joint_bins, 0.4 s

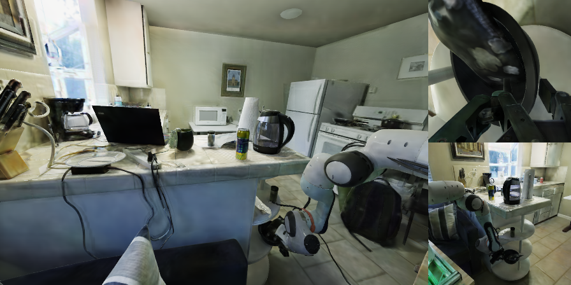R joints -4 89 -4 -79 -156 148 89, 582 -115 -519, 62 -30 -72, -63 35 -69, 37. Camera 134 617 293, 82 -49 -28, -50 -86 4

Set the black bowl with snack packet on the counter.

127 128 129 127 128 128 127 101
